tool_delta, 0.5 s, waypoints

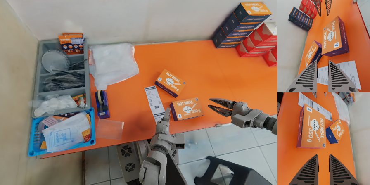R 483 668 227, -46 68 57, -13 -68 72, 34. L 222 673 166, 38 51 77, 17 78 -60, 35. Base. Camera 774, 8 92 38, 100 -9 0

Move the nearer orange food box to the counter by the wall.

R494494503501499496502 L502505509498500504501 B500500500
